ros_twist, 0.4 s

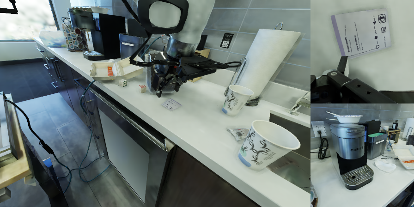R 572 -457 65, 13 21 -97, -96 25 -8, 88. Camera 202 -706 298, 64 54 -55, 68 -72 9

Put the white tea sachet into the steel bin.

twist: {linear: {x: 0.027, y: -0.012, z: -0.008}, angular: {x: -0.11, y: 0.14, z: 0.35}}
gripper: {position: 0.088}
